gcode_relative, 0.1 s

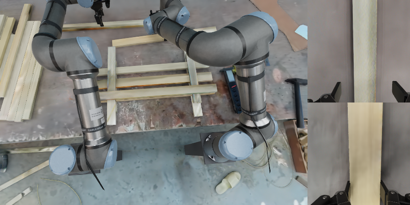R 729 -144 17, 0 -1 -100, 100 8 0, 51. L 861 262 52, 0 0 -100, -100 2 0, 87. Camera -3 -24 895, 30 -1 -95, -8 -100 -1

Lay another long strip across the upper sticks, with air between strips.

T1 G91 G1 X-0.2 Y0.2 Z17.8 A0.0 B0.0 C0.0 S10.2
T2 G91 G1 X0.0 Y0.0 Z0.0 A0.0 B0.0 C0.0 S87.6
